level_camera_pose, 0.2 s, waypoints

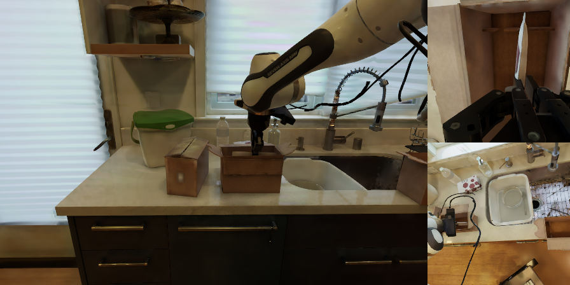R 149 294 785, 0 97 22, -2 22 -97, 11. Camera 434, 0 30 95, 100 0 0
R537573446500597522498522403011

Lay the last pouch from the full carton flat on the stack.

R538559443501598521498521402000
